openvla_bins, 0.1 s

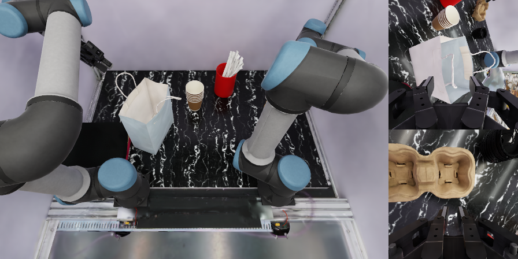R 399 -212 1043, -20 61 77, -83 31 -46, 16. L -318 -225 782, 67 50 55, 63 1 -78, 55. Camera 941, 0 -52 -86

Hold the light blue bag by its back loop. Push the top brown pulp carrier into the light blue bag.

131 140 130 128 128 128 48 133 132 132 128 128 128 165
